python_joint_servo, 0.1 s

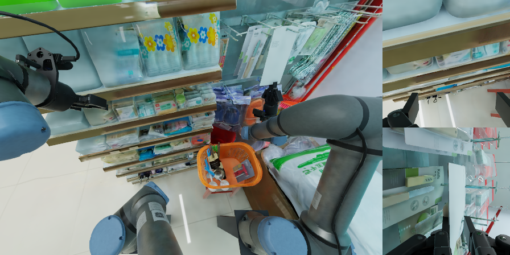R joints -96 -132 -114 -55 -101 107, 654 -434 1161, 52 13 84, -81 -22 54, 21. L joints -44 -54 -110 -84 71 40, 373 349 1285, 48 2 -87, 3 -100 -1, 88. Camera 69 0 1617, 55 2 -83, 1 -100 -2
right.servo_j([-1.673, -2.306, -1.985, -0.959, -1.764, 1.867])
right.gripper.move(0.021)
left.servo_j([-0.769, -0.934, -1.929, -1.466, 1.235, 0.697])
left.gripper.move(0.088)

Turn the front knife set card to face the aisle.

right.servo_j([-1.667, -2.353, -1.966, -0.838, -1.731, 1.877])
right.gripper.move(0.005)
